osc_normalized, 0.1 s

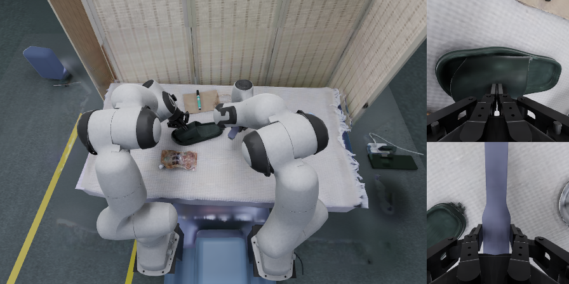R 523 -92 107, 2 2 -100, -49 -87 -3, 36. L 532 171 88, -3 -39 -92, 38 -85 35, 1. Camera -175 -8 1212, 48 2 -88, 3 -100 -1

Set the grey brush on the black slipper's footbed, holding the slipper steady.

[0.047, 0.141, -0.013, 0.002, 0.000, -0.196, 1.00, 0.000, 0.000, 0.000, 0.000, 0.000, 0.000, 1.00]
